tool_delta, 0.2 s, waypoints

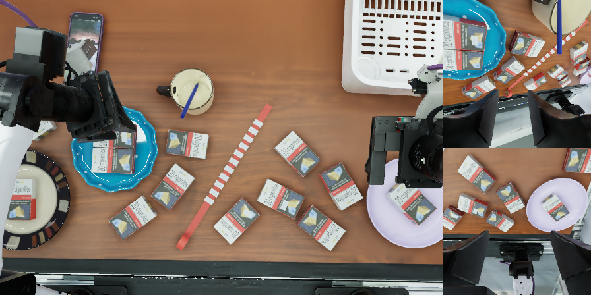R 272 600 17, 0 97 25, 100 0 0, 88. L -204 667 87, 33 94 8, 90 -34 27, 41. Camera 844, -2 100 8, 100 2 0

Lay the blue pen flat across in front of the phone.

R500500500500500500500 L508536522489496490498
